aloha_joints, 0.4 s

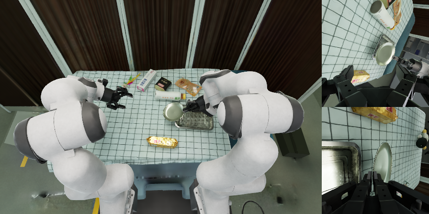R joints -6 4 3 -147 64 130 86, 430 -144 133, 5 69 -72, 7 71 70, 3. L joints 8 -2 6 -141 -56 112 -17, 445 190 218, 5 -78 -62, 35 -57 74, 79. Camera -154 18 1123, 52 -1 -85, -3 -100 -1
[0.147, -0.034, 0.105, -2.461, -0.980, 1.958, -0.304, 0.93, -0.097, 0.061, 0.055, -2.559, 1.111, 2.260, 1.501, 0.04]

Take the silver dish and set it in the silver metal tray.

[0.115, -0.085, 0.063, -2.446, -0.940, 2.010, -0.548, 1.00, -0.183, 0.102, -0.035, -2.524, 0.990, 2.213, 1.441, 0.00]
